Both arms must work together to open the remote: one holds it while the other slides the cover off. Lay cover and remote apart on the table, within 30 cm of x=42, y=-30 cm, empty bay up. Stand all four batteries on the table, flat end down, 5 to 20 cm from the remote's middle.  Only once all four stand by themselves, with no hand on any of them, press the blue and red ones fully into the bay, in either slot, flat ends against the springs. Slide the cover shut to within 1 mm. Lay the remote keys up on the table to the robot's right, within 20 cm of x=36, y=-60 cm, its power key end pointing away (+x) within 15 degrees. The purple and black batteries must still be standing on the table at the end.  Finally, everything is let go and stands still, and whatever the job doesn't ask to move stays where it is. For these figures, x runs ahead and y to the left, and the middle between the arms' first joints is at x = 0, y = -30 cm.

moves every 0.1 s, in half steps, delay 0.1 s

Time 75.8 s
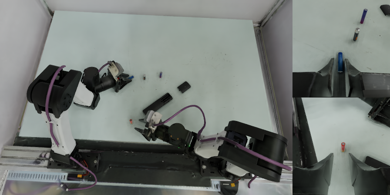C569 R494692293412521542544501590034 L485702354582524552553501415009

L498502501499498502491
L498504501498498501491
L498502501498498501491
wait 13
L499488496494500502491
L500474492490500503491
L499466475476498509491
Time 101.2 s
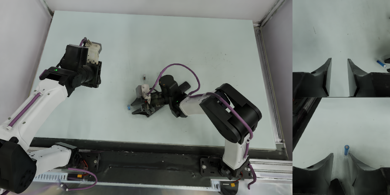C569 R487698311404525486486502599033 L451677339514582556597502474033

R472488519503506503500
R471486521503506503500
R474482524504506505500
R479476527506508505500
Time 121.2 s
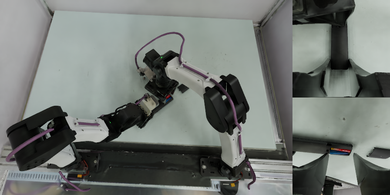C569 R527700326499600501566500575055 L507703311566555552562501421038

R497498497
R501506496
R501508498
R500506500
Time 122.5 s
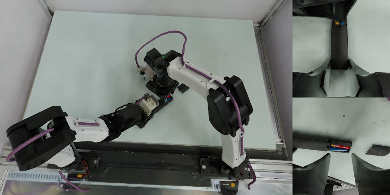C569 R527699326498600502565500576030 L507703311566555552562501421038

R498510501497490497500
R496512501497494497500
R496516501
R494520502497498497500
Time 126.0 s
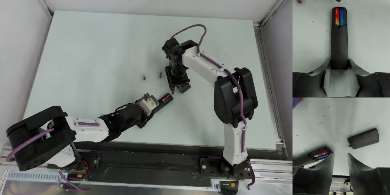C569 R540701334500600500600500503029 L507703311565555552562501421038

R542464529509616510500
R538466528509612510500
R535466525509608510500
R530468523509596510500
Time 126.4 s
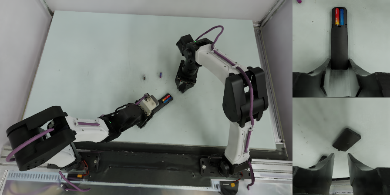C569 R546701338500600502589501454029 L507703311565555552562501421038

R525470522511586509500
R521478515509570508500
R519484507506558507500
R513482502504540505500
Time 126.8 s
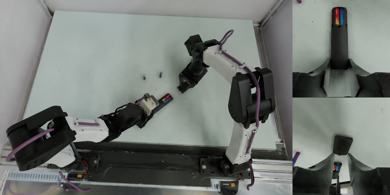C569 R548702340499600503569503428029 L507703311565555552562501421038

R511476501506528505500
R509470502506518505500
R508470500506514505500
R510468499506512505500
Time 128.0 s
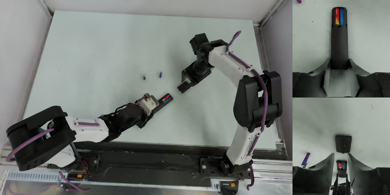C569 R549698342497600508560508420029 L507703311565555552562501421038

R501508496
R501508496
R499506498
R499506498
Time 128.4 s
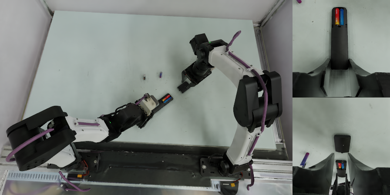C569 R549698341498600507560507420029 L507703311565555552562501421038

R499506498
R500506500
R500506500
R500516500496500499525
R502524499493502498525
R502522501495502497518
R501518504
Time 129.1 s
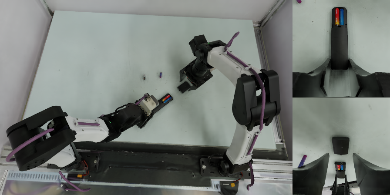C569 R550701340499600503560503420054 L507703311565555552562501421038

R500512506499502498500
R500514508498502499500
R500518508
R499518511498502499500
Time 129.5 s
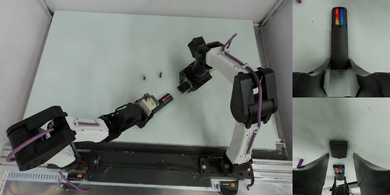C569 R550704339499600500560500420054 L507703311565555552562501421038

R498508513
R498500515
R497496518
R497496518
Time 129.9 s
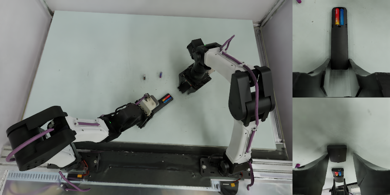C569 R550706339500600498560499420054 L507703311565555552562501421038

R497496518
R497496518
R497496518
R498496515
R499496511
R500496508
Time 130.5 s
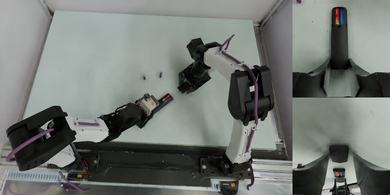C569 R550706340499600499559499419054 L507703311565555552562501421038

R500496506
R500496506
R501496504
R501496504
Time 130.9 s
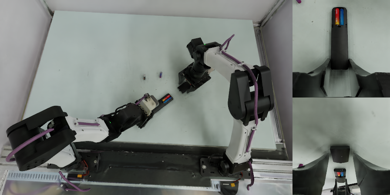C569 R549706341499600500559500419054 L507703311565555552562501421038

hold
hold
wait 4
R500498500500500500460
R500498500500500500460
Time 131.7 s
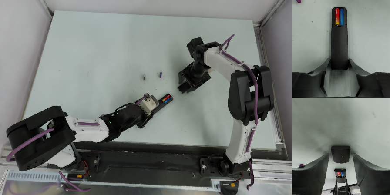C569 R550706341500600500559500419042 L507703311565555552562501421038

R500496500500500500460
R500498500500500500464
R500498500500500500464
R499498498500500500464
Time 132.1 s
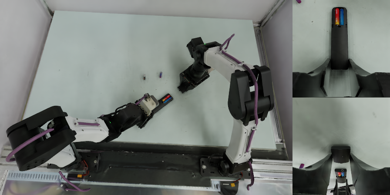C569 R550706341500600500559501419037 L507703311565555552562501421038

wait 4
R500480494498500499490
R501464489
R480448483498498501490
R461436474501496502490
R430442454
R402454435502494501490
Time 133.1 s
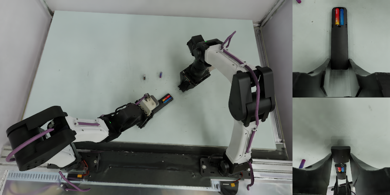C569 R547700340500600500559500419037 L507703311565555552562501421038

R400474431
R415496431
R451518439493504498490
R475526449493508498490
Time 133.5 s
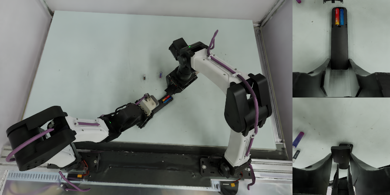C569 R531696331499600502563502422037 L507703311565555552562501421038

R490530467496508499490
R492530479
R495520489
R493514492
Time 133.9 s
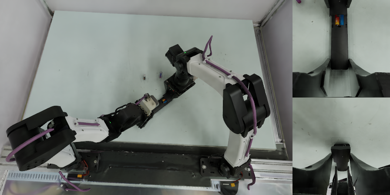C569 R531700329500600500559500420037 L507703311565555552562501421038

R495508489
R496506487
R496506487
R497506484
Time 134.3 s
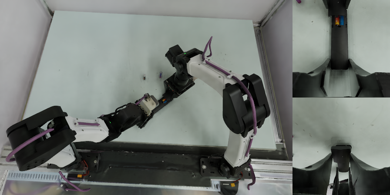C569 R531700329500600501559501419037 L507703311565555552562501421038

R496504487
R495500491
R497496497
R498496501
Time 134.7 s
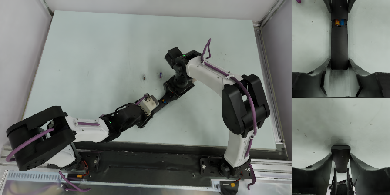C569 R530701328500600500560500420037 L507703311565555552562501421038

hold
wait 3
R502508501
R505514503498498501490
R505514503
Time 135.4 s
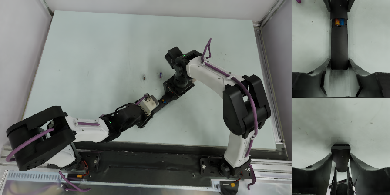C569 R530701328500600501560501420037 L507703311565555552562501421038

R502518499
R498524494
R498526494
R499526496
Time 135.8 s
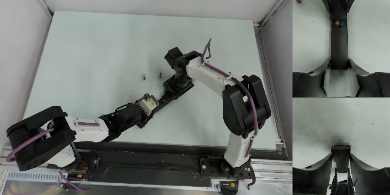C569 R530702328499600502560502420037 L507703311565555552562501421038

R500520500
R502520499
R501520498
R501520496495498497490
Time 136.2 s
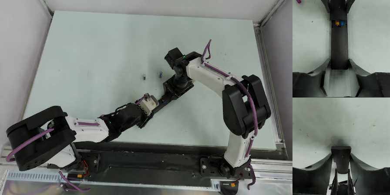C569 R530702328499600503560503420037 L507703311565555552562501421038

R502520493495496497490
R503520495495498497490
R505518494495498497490
R503518495495498497490
R503512495
R503512495
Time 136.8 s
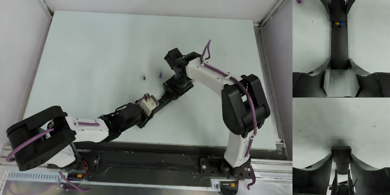C569 R530703328499600502560502420037 L507703311565555552562501421038

R503512497
R503512497
R503510497
R503510497
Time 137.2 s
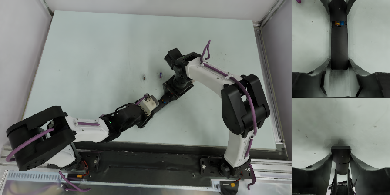C569 R530703328499600501561502420037 L507703311565555552562501421038

R504508499
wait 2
R494500495
R486498489499500502490
R480498483
R472498477
R466498470
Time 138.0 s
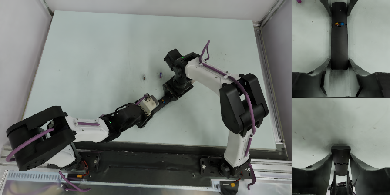C569 R530704327499600500561500420037 L507703311565555552562501421038

R461498466
R461498468
R458500464
R464500469
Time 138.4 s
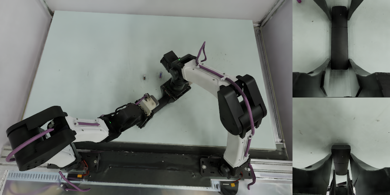C569 R527704326502600501561500421037 L507703311565555552562501422038

R466500468
R474500474495502506490
R481500478495500506490
R481500478493500506490
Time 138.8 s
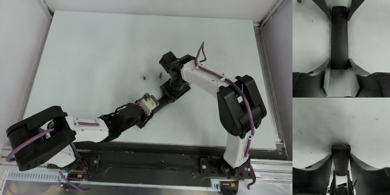C569 R527704326503600502561500421037 L507703311565555552562501422038

R481500478495500506490
R479500479496500507490
R480500481496500507490
R479500479496500507490
R481500478495500506490
R481500478493500506490
R481500478493500506490
R479500479496500507490
R480500481496500507490
R480500481496500507490
R479500479496500507490
R479500479495500506490
R484500482493500506514
R488500487493500506513
R491500492496500507513
R499492502498500507500
R502488508
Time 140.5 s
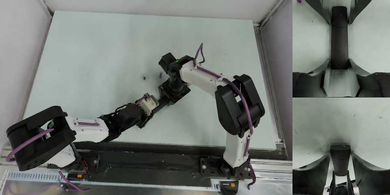C569 R526706324501600499561499421049 L507703311565555552562501421038

R500488506
R500488506
R500488506
R500488506
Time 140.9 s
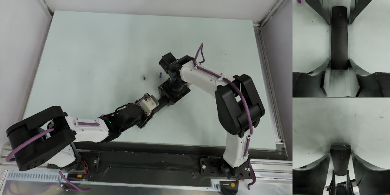C569 R526706324500600499562499421049 L507703311565555552562501421038

R500486506
R500488506
R500488506
R499488504
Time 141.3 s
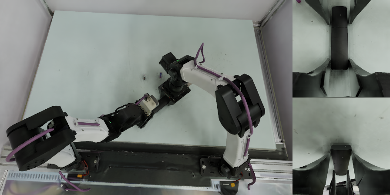C569 R526706324499600498561499421049 L507703311565555552562501421038

R499488504
R497488505
R497488505
R497488505
R497490505
R497490505
R497490503
R499490502
R501492502
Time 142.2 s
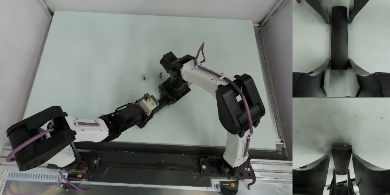C569 R526705325499600498561499421049 L507703311565555552562501421038

R500494500
R499494502
R499494502
hold
hold
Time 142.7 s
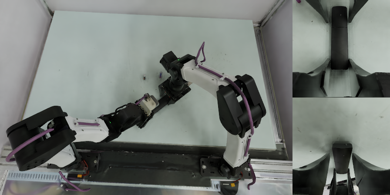C569 R526704325499600499561500421049 L507703311565555552562501421038

hold
hold
R501486498499500498515
R503472495499500498515
R499444498504490505510
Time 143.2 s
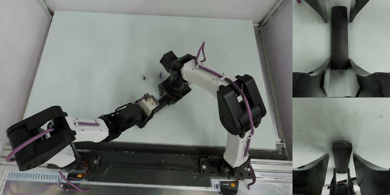C569 R526703325499600499561500421063 L507703311565555552562501421038

R496422501509480510500
R484420515526454524500
R473426527542434536500
R472444525548418536500 L493488498497500503490
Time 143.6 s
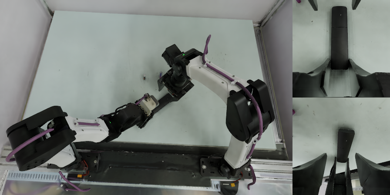C569 R525690327489599508571513431063 L507703311565555552562501421038

R474462518553410532500 L488476495493500506490
R478474511555406525500 L486450502475494495490
R478478509559406522500 L488430510457490481490
R476472511564408521500 L485436519433482470490
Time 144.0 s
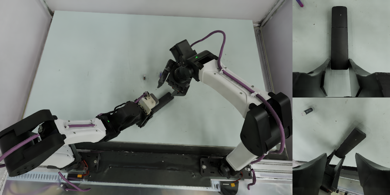C569 R524682327469592523588537471063 L507694312567554551563494423038

R475468514570408519500 L482454516414480463490
R474466516577410515500 L484472501399482463490
R474464516581412514500 L488476489394484458490
R474464518584416510500 L494470487391486457490
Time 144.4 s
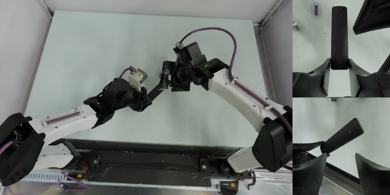C569 R522676327451581533587545520063 L504684321572554543568456441038

R472462519588418509500 L499468488389486458490
R473460521594422508500 L499468490388486458490
R473458521595426505500 L499466490386486459490
R473454521599430504500 L497460490386486459490
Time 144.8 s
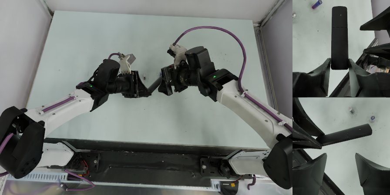C569 R521670327436565540571531564063 L504677326581552528559422476038

R473450521603432503500 L496456495386488459490
R472450519607436502500 L495452497386488459490
R474450516608440499500 L496450499384490459490
R477454513604444498500 L496450501386492461490
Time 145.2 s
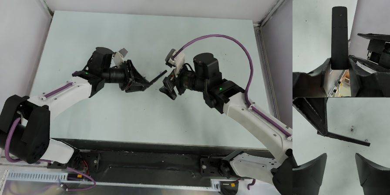C569 R520665328423547544548496588063 L503670330588545515541411520038

R478458511601448495500 L495450504389494462490
R481468508588456495500 L495454504401496467490
R484476503578462496500 L495458504412498470490
R485488500562470496500 L497464503426500476490
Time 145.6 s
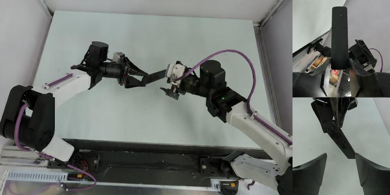C569 R519660329416533542528460587063 L503664332594534504525424560038

R489494499549476496500 L496472501438502481490
R489498499533482499500 L496482499454504486490
R489498499523488501500 L495490497468504491490
R491502498515490502500 L494496495477506494490
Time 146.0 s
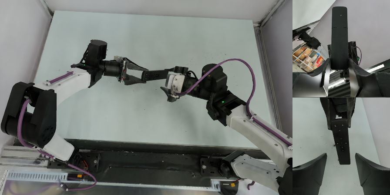C569 R518659329413529541520445581063 L503661333596528500519435574038

R493506498509492503500 L496500495482506495490
R493508498507494504500 L494502495484506496490
R493508498506494505500 L494506493484506496490
R494506500505496503500 L494506495487504498490
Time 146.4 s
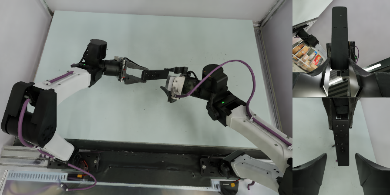C569 R518660328412528540518443580063 L503660333596527498519437576038

R494502502505496503500 L496504493489504499490
R495500504 L498502494494502500490
R497506503 L501502496
R499510502
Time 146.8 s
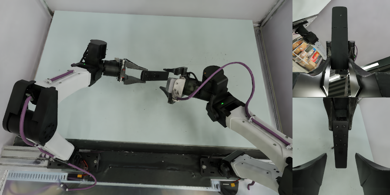C569 R517659328411525539518441578063 L502660332597526496519440578038

R501508502
R502506501
hold
hold
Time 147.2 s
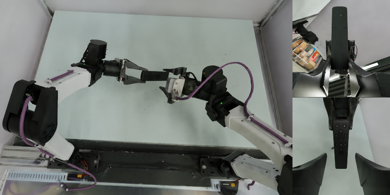C569 R517659329411525539518441579063 L502660332597526496519440578038

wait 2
R490512507
R479518514
R475520520
R478506517
R478490517506502505500
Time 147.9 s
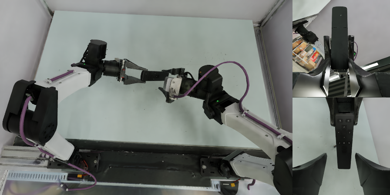C569 R517666331412529538517444581063 L502660332597526496519440578038

R475480516507502504500
R474482516507502504500
R474484518506502505500
R475478522507504504500
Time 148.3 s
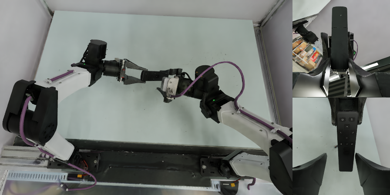C569 R515668332412529538516444581063 L502660332597526496519440578038

R473474523508504506500
R473472521506502507500
R475470516506500507500 L498498494
R479468513506502507500 L499498496
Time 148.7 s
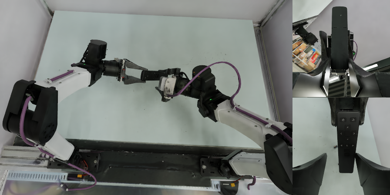C569 R514670333412529538517443581063 L502661333596527497519441578038

R482464510506502507500 L499498496
R482464510506502507500 L499496496
R484464511506502507500 L499498496
R484464511506502507500 L499498496
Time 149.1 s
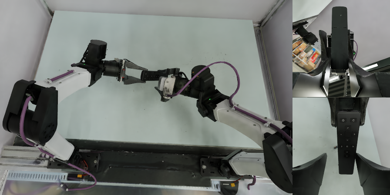C569 R513669333412529538517443581063 L502661333596526496519441578038

R486466510506502505500
R490474507
R497488503
hold
